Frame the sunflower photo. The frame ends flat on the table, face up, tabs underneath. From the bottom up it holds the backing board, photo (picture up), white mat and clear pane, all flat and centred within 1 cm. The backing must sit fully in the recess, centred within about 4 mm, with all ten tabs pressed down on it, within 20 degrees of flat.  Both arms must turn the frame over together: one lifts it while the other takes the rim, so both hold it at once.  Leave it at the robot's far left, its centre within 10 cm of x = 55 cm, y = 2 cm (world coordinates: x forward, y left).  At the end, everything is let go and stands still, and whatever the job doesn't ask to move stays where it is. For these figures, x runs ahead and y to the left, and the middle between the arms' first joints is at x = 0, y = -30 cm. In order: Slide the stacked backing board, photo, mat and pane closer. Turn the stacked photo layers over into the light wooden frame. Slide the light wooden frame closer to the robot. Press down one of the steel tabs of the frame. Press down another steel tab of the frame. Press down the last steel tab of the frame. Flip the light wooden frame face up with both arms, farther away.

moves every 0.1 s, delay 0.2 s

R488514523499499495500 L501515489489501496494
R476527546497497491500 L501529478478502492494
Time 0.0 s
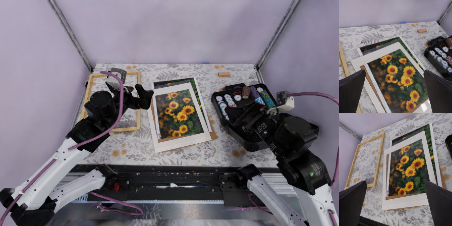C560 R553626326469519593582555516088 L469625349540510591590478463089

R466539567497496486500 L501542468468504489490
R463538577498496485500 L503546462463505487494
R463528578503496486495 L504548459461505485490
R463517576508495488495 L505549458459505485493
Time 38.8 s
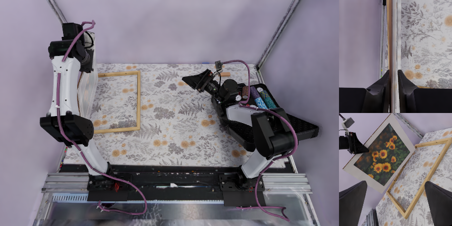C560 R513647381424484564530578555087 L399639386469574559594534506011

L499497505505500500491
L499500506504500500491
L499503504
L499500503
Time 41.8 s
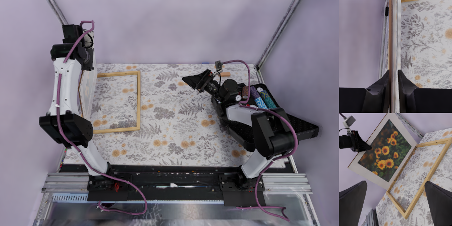C560 R513647381424484563530578555087 L397640392468569565593534510010

L499508494501503500491
L498508495501503500491
L499509496501503501491
L500509497501503501491
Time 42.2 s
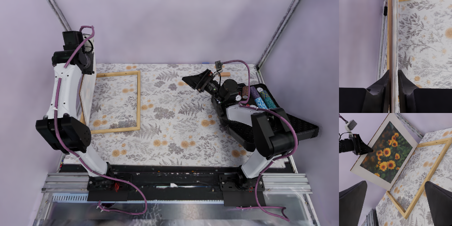C560 R513647381424484563530578555088 L397642389468567567594533511010

L501508499500503501491
L501506501499503500491
L501506503499503500491
L501506503499503500491
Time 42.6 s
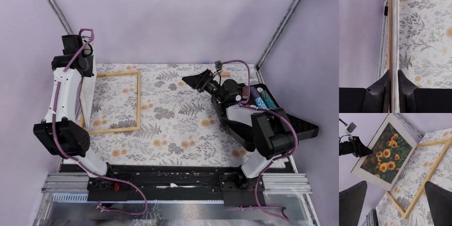C560 R513647381424484563530578555088 L397643388469566568594534511010

L501505502498503500491
L501505502
L500504501
L500504501
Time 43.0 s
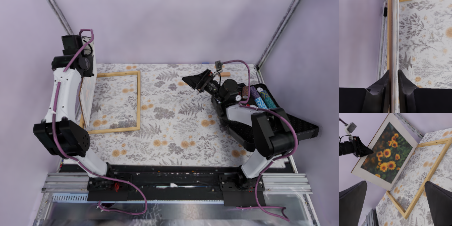C560 R513647381424484563530578555088 L397643388470566569594534509010

L500504501
L500504501
L500504501
L500504501
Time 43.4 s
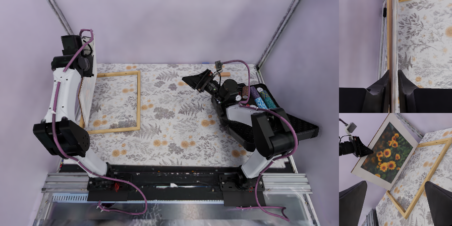C560 R513647381424484563530578555088 L397644388471566569594534508010

L500504500
L500503500
L500503500
L500503500
L500503500
L500503499
L500503499
L500502498
L500502498
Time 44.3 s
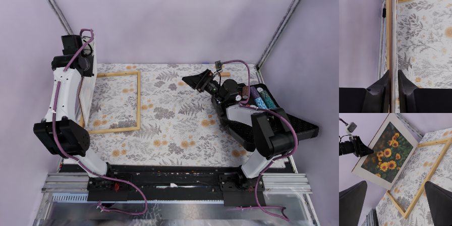C560 R513647381424484564530578555088 L397644389471566569594533508010

L500502498
L500502498
L500502498
L500502498
L500502496
L500503494
L500503492
L500503490
L501504486
L501504484
L501504482
L501502481
L501501480
L501501482
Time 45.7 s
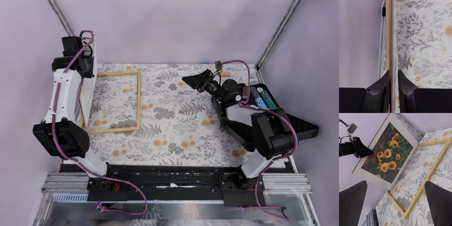C560 R513647381424484564530578555088 L397645387471566569594534508011

L501500484
L501500485
L500500486
L500499487
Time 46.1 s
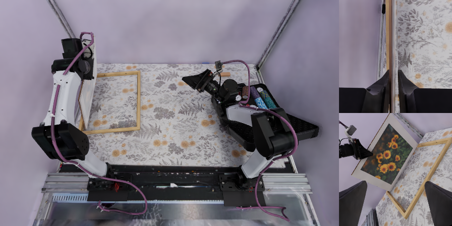C560 R513647381424484564530578555088 L397645385471567568594534507011

L500499488
L500499489
L500499489
L500499489
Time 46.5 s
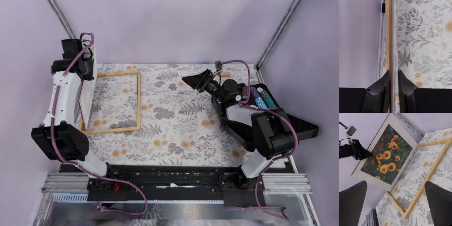C560 R513647381424484564530578555088 L397645385471567568594534507011

L500498490
L500498494
L499498498
L499497501
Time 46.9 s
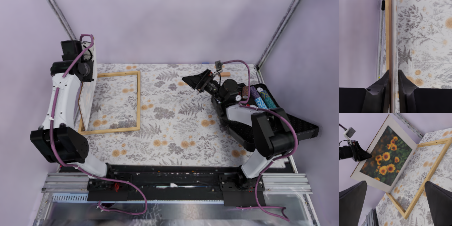C560 R513647381424484564530578555088 L398645382471568568594534507011

L499497502
L499497502
L499497502
L500497502
L500497503
L500497503
L500497503
L500497503
L500497503
L500497503
L500497503
L500497503
L500497503
L500497503
L500497503
L509503501502499507491
L518509499501499513491
L528517500500499520491
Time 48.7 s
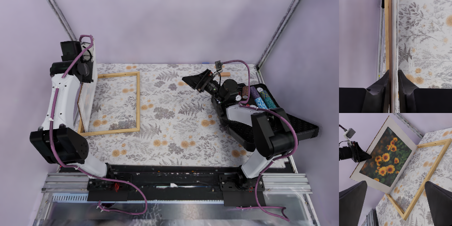C560 R513647381424484564530578555088 L397646381470568567594534507011

L537521502499500523491
L524516503499498518491
L519518503500496518491
L518521503500495519491
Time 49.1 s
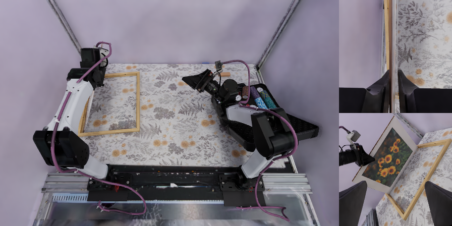C560 R513647381424484564530578555088 L407651381462563568587548504010

L514521503500495518491
L520527503498497520491
L519532504498496522491
L513528504499495520491
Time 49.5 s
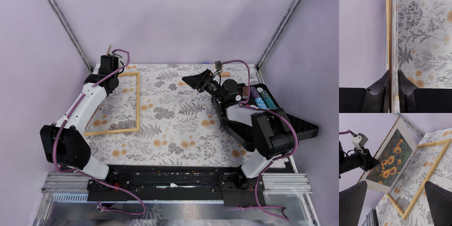C560 R513647381424484564530578555088 L415656382453556568579561504010

L515533503498495522491
L514535502498495523491
L511532500498495520491
L513537499497496522491
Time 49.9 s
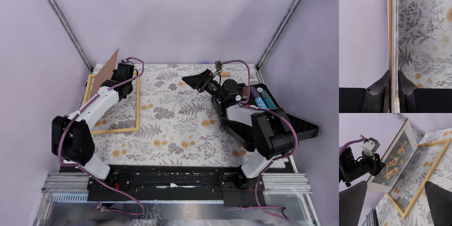C560 R513647381424484564530578555088 L420663383445549568569572504010

L512539498497496523491
L508535497497496520491
L510540495497496521491
L509542494497496522491
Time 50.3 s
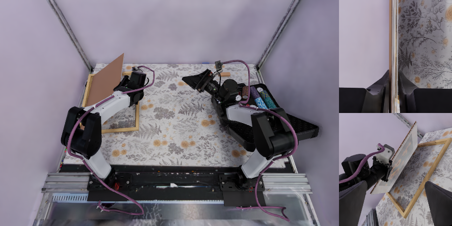C560 R513647381424484564530578555088 L426674385437537568553584503010

L506535494497496519491
L506539492496496520491
L504540492496496520491
L503539491497496511514
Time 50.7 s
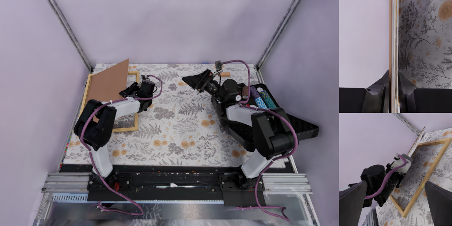C560 R513647381424484564530578555088 L429682386432528568541591503010

L502536489497496501511
L499528488498497489520
L497525488497497483509
L498526488495499479517
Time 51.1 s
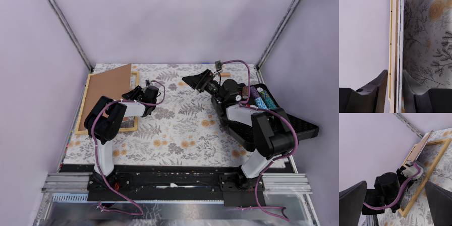C560 R513647381424484564530578555088 L431690387430524567539592507023

L497523489495499475510
L496521489496499474515
L497523489496500473508
L498525488495500474512
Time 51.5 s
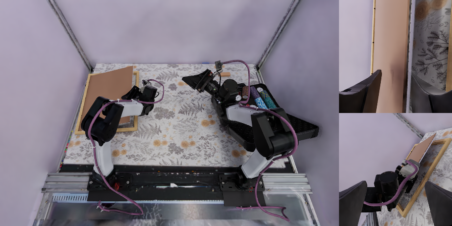C560 R513647381424484564530578555088 L431694387438537569558581509042

L500528486493500475507
L502529484492500480507
L505527483491500485500
L507525482491500492500
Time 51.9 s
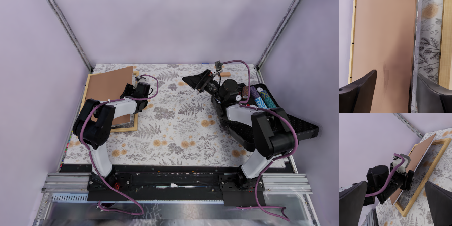C560 R513647381424484564530578555088 L431695389449548571577563512055

L508522482490500496500
L508520482490499499500
L510518482490499501500
L512517484490499502500
